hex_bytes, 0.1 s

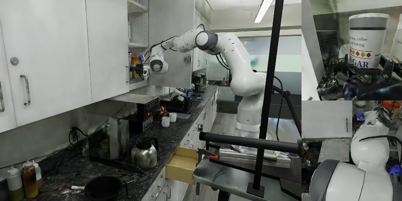R -221 90 1489, -100 1 7, 7 0 100, 86. Camera 699, 0 22 98, 100 0 0

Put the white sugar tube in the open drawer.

8008057FC8008008007E3
